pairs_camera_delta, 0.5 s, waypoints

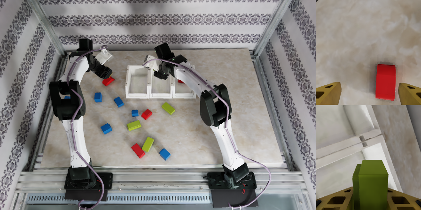R 10 -177 1074, -24 -7 97, 37 -93 3, 23. L -285 -187 1114, 21 3 98, 77 61 -19, 60. Camera 960, -1 -49 -87

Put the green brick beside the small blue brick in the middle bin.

R: position x=+0 y=-14 z=+1 rotation rx=+1.8 ry=+0.1 rz=-7.4 grip=-23 | L: position x=+9 y=+16 z=+0 rotation rx=-3.9 ry=+3.5 rz=-0.1 grip=-1
